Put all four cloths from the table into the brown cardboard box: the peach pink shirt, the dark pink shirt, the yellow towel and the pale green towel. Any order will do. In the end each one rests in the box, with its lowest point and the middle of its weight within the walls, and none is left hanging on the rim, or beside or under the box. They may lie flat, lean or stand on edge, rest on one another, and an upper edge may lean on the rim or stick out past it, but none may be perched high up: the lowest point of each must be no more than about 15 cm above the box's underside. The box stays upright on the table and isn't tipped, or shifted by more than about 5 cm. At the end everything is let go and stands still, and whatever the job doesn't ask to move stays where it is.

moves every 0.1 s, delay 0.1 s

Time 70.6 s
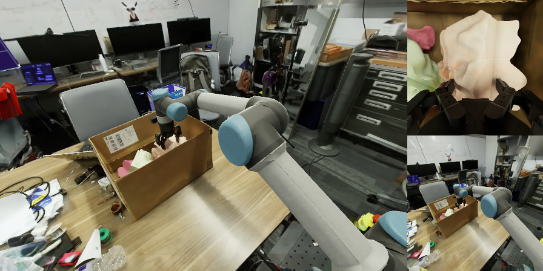C537 R445659434500600499574500568080

R505449494501500501500
R507430492
R509415490
R510406489501500501500
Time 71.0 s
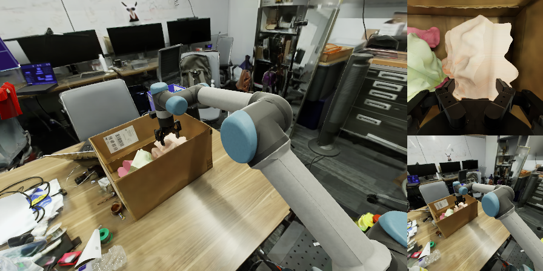C537 R446644432500600500574500568080

R514401485502500502500
R517399481
R526405470501500502505
R535412461501500501505
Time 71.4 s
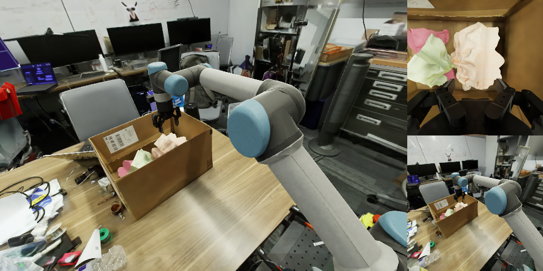C537 R449623429498600501574500568080

R546428449500500500505
R555443439500500500505
R561460431
R566473427499500499500
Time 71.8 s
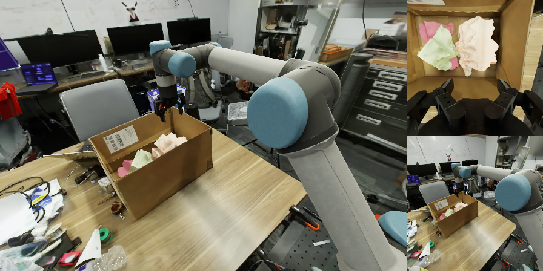C537 R461606417498600501574500568085

R568482424
R570487422
R568490424499500499500
R566491426
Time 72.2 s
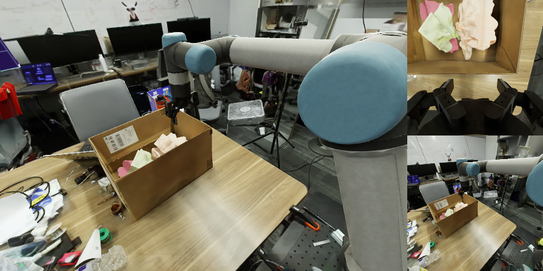C537 R479601396499600501574501568085

R557493437499500499500
R548495446
R533497463
R521498477
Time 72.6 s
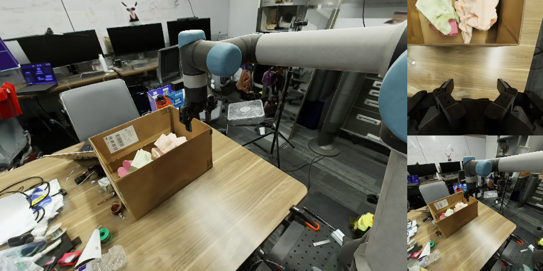C537 R491599384499600500574501568085

R511500488
R505500495
R502501498
hold
